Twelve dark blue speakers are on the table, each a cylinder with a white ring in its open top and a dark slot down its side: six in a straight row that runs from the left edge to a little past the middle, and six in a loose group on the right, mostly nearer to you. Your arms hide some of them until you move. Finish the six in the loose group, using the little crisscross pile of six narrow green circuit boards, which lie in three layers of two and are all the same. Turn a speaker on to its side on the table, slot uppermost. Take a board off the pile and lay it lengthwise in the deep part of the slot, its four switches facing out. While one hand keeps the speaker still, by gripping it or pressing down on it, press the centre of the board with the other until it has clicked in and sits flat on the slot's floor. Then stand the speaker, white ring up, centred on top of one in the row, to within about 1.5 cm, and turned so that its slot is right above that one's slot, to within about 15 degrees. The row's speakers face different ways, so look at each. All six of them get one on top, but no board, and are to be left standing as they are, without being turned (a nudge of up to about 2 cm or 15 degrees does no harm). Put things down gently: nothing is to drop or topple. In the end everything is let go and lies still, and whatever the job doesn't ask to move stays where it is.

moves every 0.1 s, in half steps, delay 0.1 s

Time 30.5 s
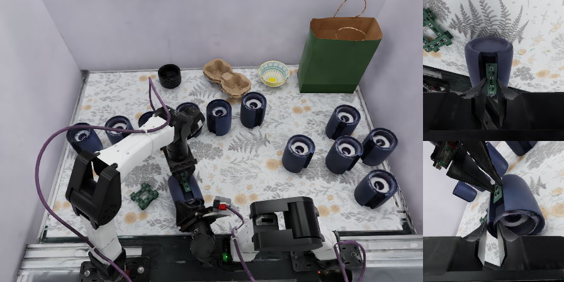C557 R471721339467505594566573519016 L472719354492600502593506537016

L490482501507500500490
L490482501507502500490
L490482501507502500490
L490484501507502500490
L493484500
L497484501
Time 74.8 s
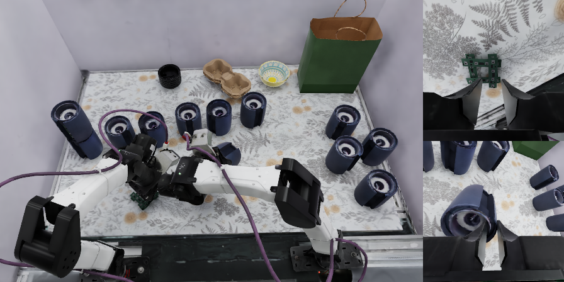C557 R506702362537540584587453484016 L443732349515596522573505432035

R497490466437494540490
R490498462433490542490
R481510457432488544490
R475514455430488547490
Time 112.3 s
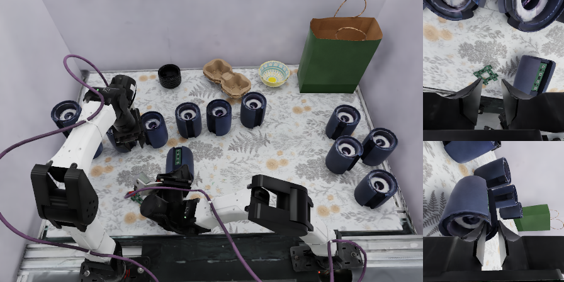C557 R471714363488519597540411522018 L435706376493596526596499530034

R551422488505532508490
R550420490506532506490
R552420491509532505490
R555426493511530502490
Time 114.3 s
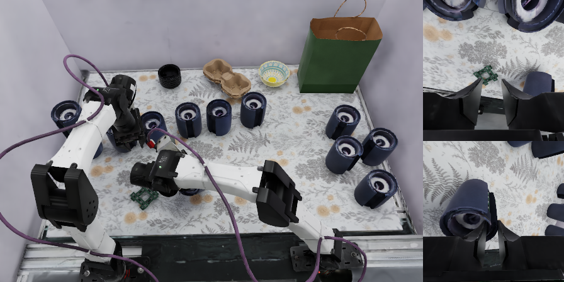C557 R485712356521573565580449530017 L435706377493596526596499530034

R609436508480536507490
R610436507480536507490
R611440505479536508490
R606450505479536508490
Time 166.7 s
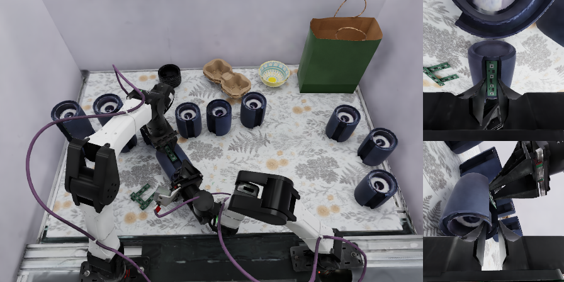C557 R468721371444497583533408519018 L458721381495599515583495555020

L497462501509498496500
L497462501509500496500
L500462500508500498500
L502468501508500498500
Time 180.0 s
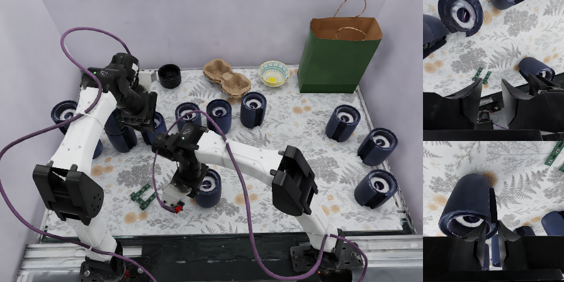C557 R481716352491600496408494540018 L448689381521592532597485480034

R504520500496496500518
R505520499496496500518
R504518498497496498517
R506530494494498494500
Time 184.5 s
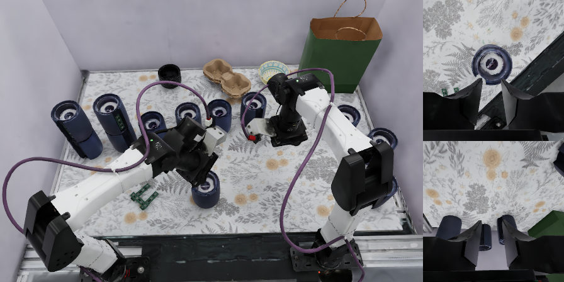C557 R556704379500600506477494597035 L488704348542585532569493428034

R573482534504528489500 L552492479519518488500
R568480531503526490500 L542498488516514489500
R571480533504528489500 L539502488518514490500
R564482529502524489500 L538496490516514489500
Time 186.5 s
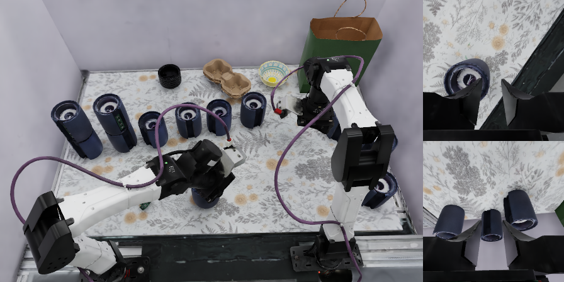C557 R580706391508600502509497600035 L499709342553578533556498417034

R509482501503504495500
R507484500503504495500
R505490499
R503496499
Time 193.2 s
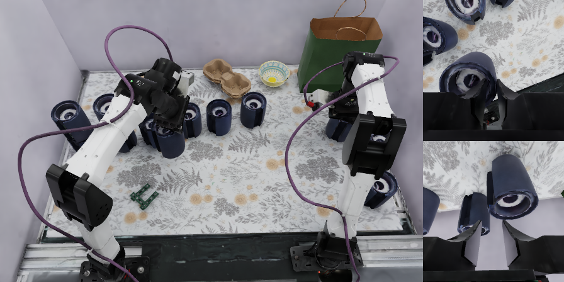C557 R607710401511599504511495599035 L470687381523588542594492466017

L451408575531474495490
L446404580528470496490
L436408592532466498490
L434414589533466499490
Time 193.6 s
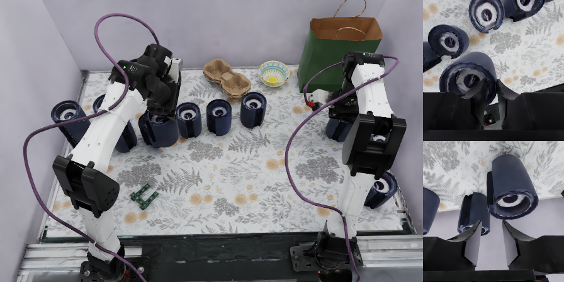C557 R607710401511599504511495599035 L465684390518588544597491477017

L437422575532468500490
L448424553530476501490
L457426545531478502490
L463428539531480502490
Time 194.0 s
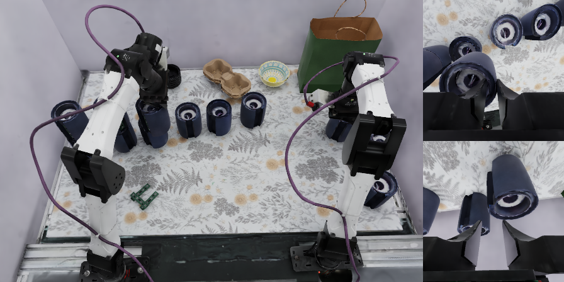C557 R607710401511599504511495599035 L458685400511588546599493490017

L465428535533482503490
L466426538534482501490
L465426540536484502490
L468424539536486502490
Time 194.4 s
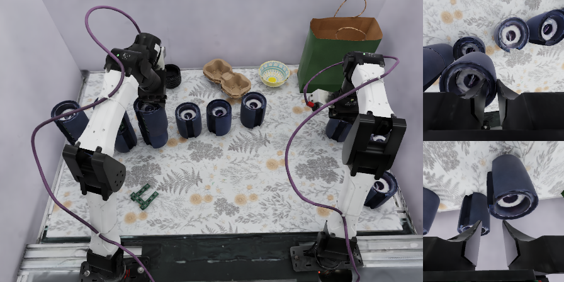C557 R607710401511599504511495599035 L456686402507589546600494496017

L472430539536488502490
L478436538536488502490
L478440538536488502490
L480438534535488504490
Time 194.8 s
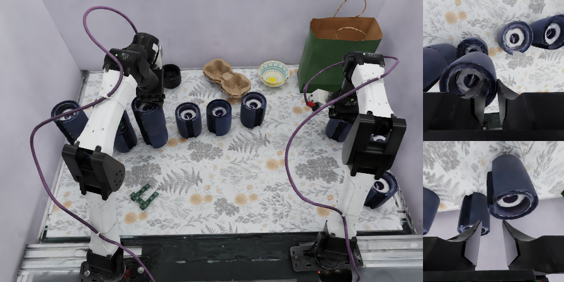C557 R607710401511599504511495599035 L454688403505588546600494499017

L479426532537490503490
L479420532537492503490
L480420530537492503490
L478420529537492503490
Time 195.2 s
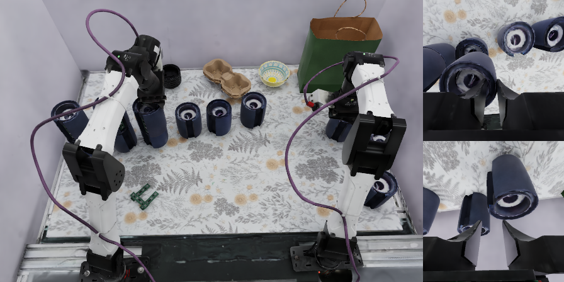C557 R607710401511599504511495599035 L454689403505589546600494501017

L478420529537492503490
L479422527535494504490
L482422519531494502490
L487426511528498500490
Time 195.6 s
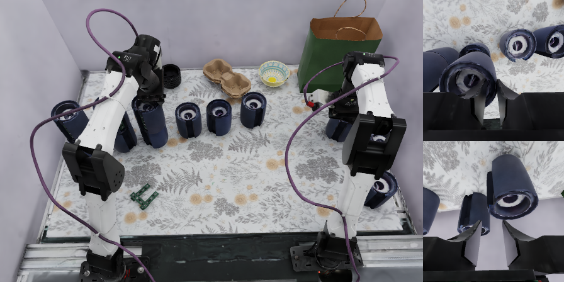C557 R607710401511599504511495599035 L453689406502586551600497503017

L494434503522500499490
L499450502515502497490
L502478504507502500490
L507502509
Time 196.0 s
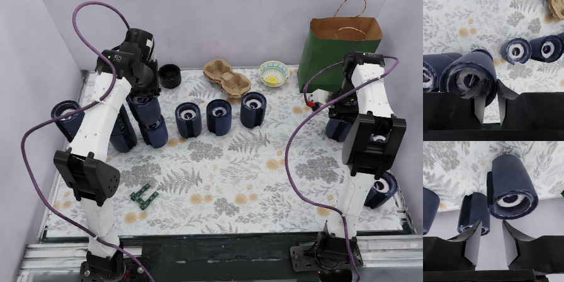C557 R607710401511599504511495599035 L451679406501580560600496504017

L507514509
L505516508
L505516508
L506518506
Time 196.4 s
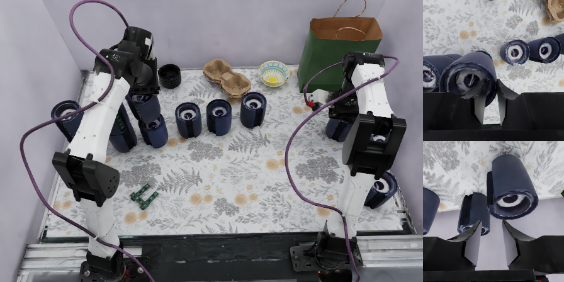C557 R607710401511599504511495599035 L451677406501579561600496504017

L506518506
L506518506
L505516503
L503510502
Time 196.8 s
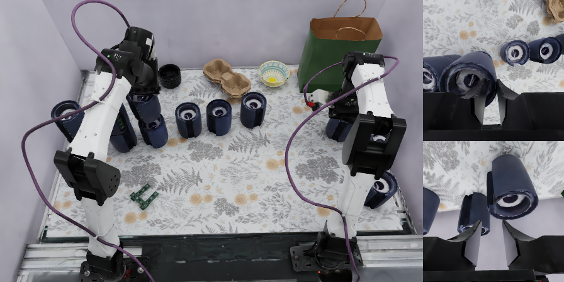C557 R607710401511599504511495599035 L451679407501580560600496504017

hold
L499498497
L500496496
L499496497
L499496497
L499496497
L502496497
L502498497
L499498497
hold
R502512501497500501500 L500508500498500499490
R502522504493498500500 L503518502496502500490
R502534504490498501500 L503532506493502500490
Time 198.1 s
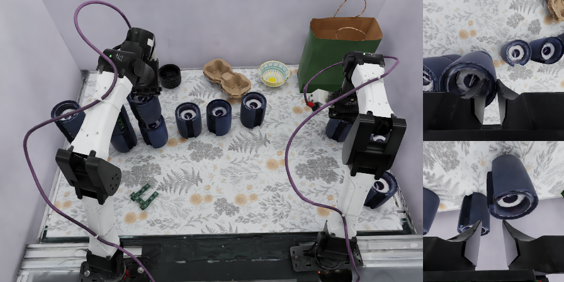C557 R607711401511599503511495599035 L451680408501580560600496504017

R501538503489496503500 L506542510490502501490
R499526497492496502500 L507544509490502501490
R499522497492496502500 L507552511487502502490
R499520497492496502500 L507554511487502502490
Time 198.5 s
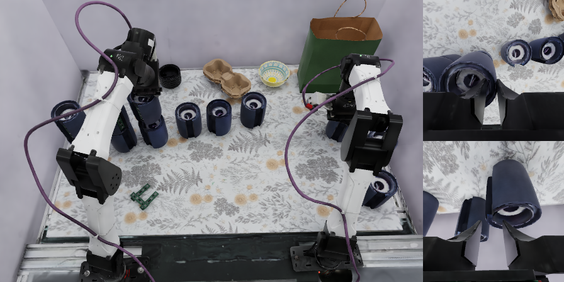C557 R608715402510599499510500599035 L451681408500581559600497504017

R499522497492498502500 L506550510487502502490
R499522495492498502500 L506546510487502502490
R497520494492498502500 L505542508490502501490
R497516494495498501500 L506536506490502501490
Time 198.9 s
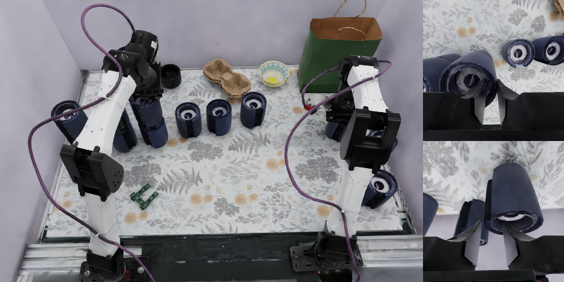C557 R608718402510599497510502599035 L451685409500583556600498504017

R497514494495498501500 L504532505491502499490
R499510495 L504536505490502501490
R500510493 L504534505490502501490
R500508493 L504530505493500500490
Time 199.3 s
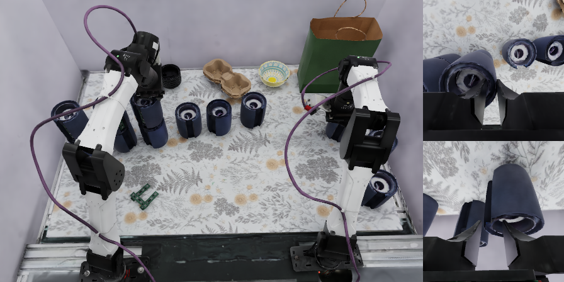C557 R608719402510599496510503599035 L452687409499584555600498504017

R499508495 L503524502493500500490
R497508494 L503518502
R497508494495498501465 L503516502496500500518
R499506495497498501465 L503516502496500500518
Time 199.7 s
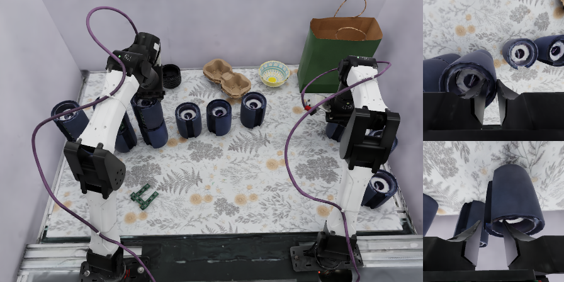C557 R608720402510599495510504599022 L452689410499584554600499504018

R499504495497498501478 L503518499496500500517
R501504498498498499482 L499536486486500501500
R501504498498498499482 L496546475480500502500
R501504498498500499482 L496546475479500504500
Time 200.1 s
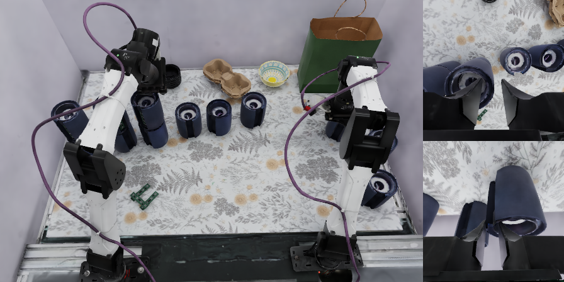C557 R607720402509599495510504599019 L452685413500580560600497503034

R501504498 L498542476480500502500
R501504498 L500530481486500501500
R501504498 L500524488488500500500
R499504497 L502520492491500499500
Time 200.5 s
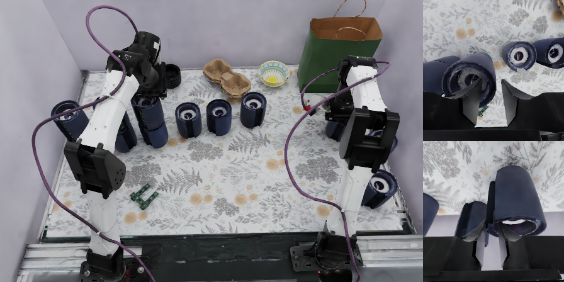C557 R607720402509599495510504599019 L452689411499584555600499503034

R499506497 L504510498
R499504497 L503506502
R499504497 L502502504
R499504497 L502498504
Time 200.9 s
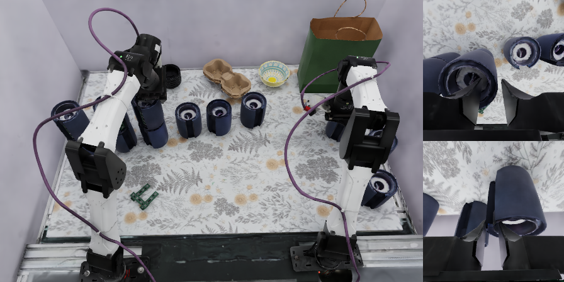C557 R607720402509599495509505599019 L451691409498586552600500503034

R499504497 L502496504
R501504498 L502496504
R499504497 L502496504
R499504497 L502496504
R499504497 L502496504
R499504497 L502498504
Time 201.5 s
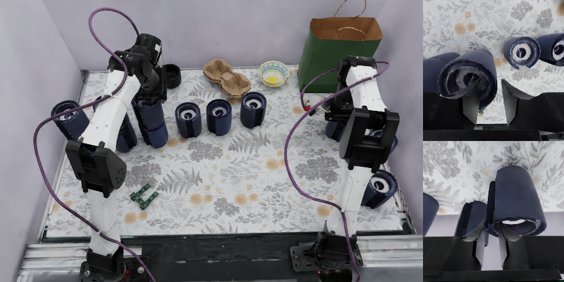C557 R607720402509599495509505599019 L452691410499586552600499503035

R499504497 L501498503
R499504497
R499504497
R499504497
R499504497
R499504497
R499504497
R499504497
R499504497
R499488497
R498474499
R500452500500500500490
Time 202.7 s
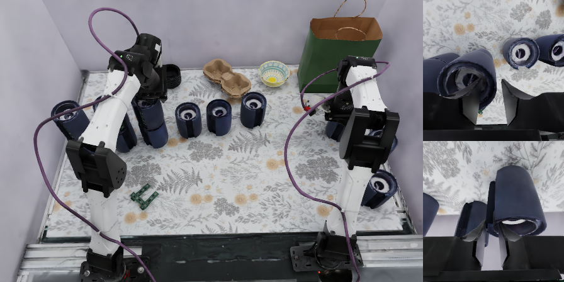C557 R607720402510599495509505599019 L452690410499585552600499504035

R500432500
R494418494506502506490
R487406490511506509490
R464398474517514515490
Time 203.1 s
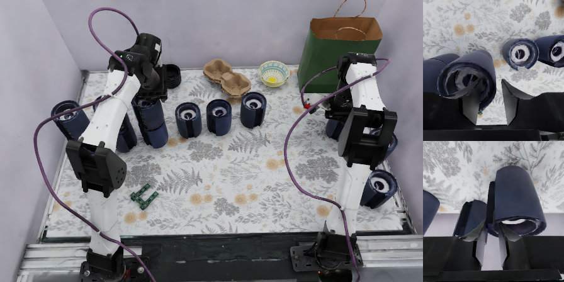C557 R607719402507599491509508599019 L452690410499585552600499504035

R443390466522524518490
R447392471526526515490
R435388461526530515490
R420388458526532515490
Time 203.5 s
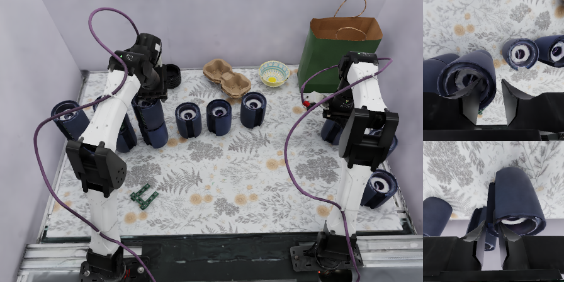C557 R602717398498599489516511598019 L452690410499585552600499504035

R408390455526534515490
R424398467525530512490
R422404470523530511490
R424412471521534512490
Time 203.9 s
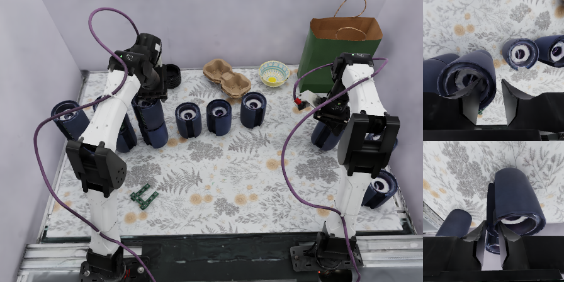C557 R590713391490599490526512596019 L452690410499585552600499504035

R414418461517536515490
R424418467517530515490
R419418468516532516490
R416418469515534518490
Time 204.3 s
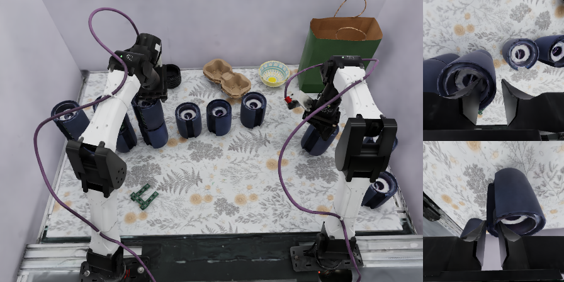C557 R580711386485598489537516592019 L452690410499585552600499504035

R408420460509536519490
R424424467510530518490
R418424466508530521490
R415424464505532524490
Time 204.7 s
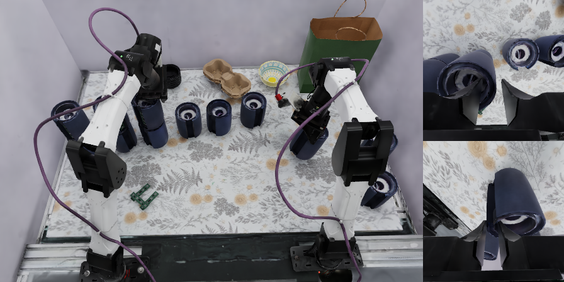C557 R570710382479597488546521586019 L452691410499585552600499504035

R411426459502534524490
R395424457501534531490
R387424455498534536490
R394422459498532536490
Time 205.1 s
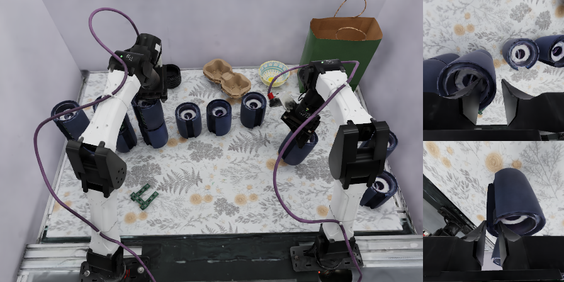C557 R558709377471594484556531577019 L452691410499585552600499504035

R392422462496532539490
R388422462495534544490
R398422465496530542490
R389418465495530548490
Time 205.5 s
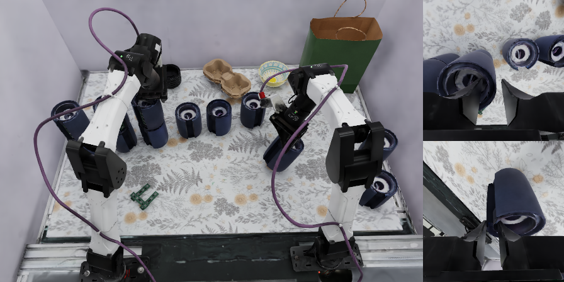C557 R548710373461590481561540568019 L452691410499585552600499504035

R382414468495530553490
R392414471496528551490
R385412471494528557490
R378408475494528561490
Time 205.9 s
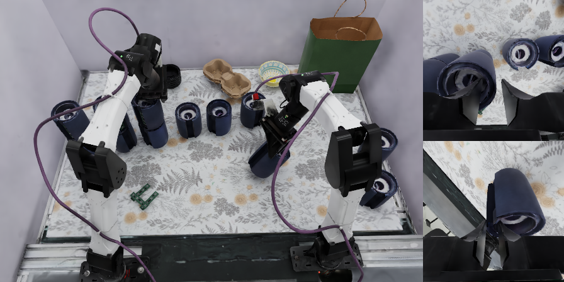C557 R537710369450584480563551558019 L452691410499585552600499504035

R391406480498524559490
R383400482499522564490
R377394488501522570490
R397394490502516564490
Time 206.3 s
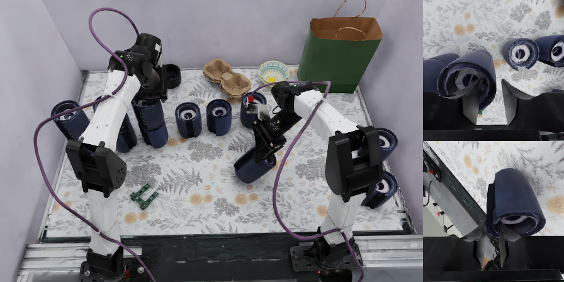C557 R526712366439577482563561548018 L452691410499585552600499504035

R397388493503514567490
R398386496504512568490
R397388493505510570490
R396386492507506571490
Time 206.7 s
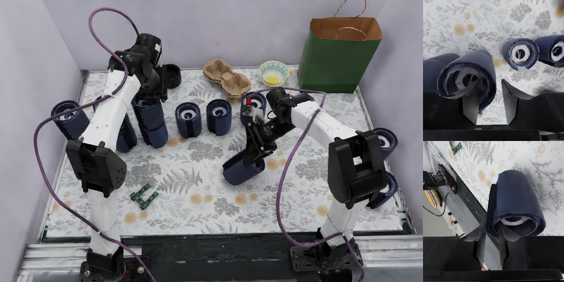C557 R518713365428569487560570539018 L452691410499585552600499504035

R410386496508500565490
R413388498509496563490
R416388497510494562490
R415390494514492564490
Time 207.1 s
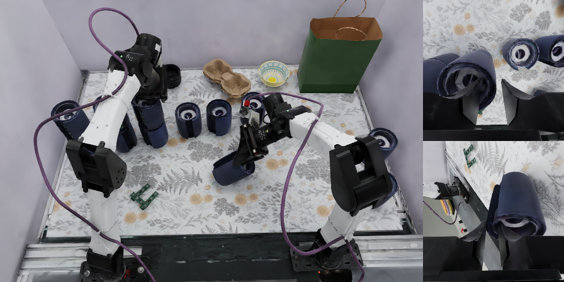C557 R510712365420559492554577533019 L452691410499585552600499504035

R416392492514490564490
R419392492516490563490
R422394491516488560490
R424396490519488558490 L499486497503500499500
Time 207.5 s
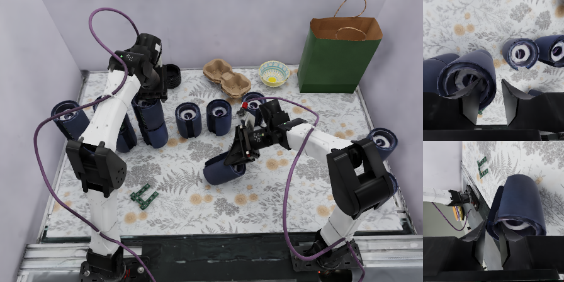C557 R503712365412548497545585529020 L452691410499585552600499504035

R427396490520486556490 L499474495507500500500
R431398492521486554490 L496458491511500497500
R434398498522488553490 L496442486514500496500
R436400502524488554490 L495430488516500496500
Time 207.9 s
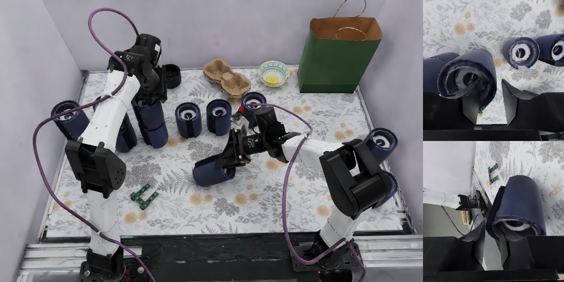C557 R496713363407537499535590527021 L452690409499585552600499504035

R439400501527490553490 L497428489519500495500
R439402501530490552490 L495422481515496495500
R439402501531492551490 L496414472512492495500
R441406502531492551490 L494424448506484494500
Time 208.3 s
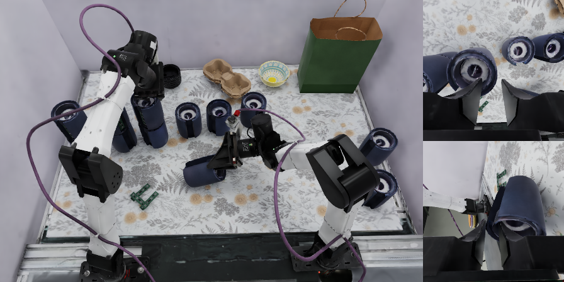C557 R489714363403524500524594525020 L451682406500583556600497504035

R442408503533494550490 L492442428503476495500
R454406503534496545490 L488470426498476496500
R456414504535498544490 L489488419497474498500
R456424504535500544490 L489498424499470497500
